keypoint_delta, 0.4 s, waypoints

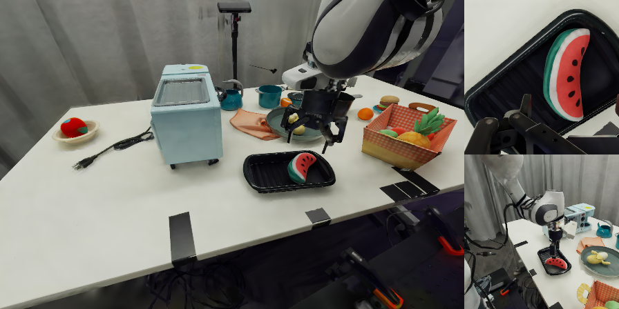R 193 308 415, -1 100 1, 84 1 -54, 88. Camera 407, -1 62 78, 100 2 0

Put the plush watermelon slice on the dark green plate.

R494563507499501504505499496
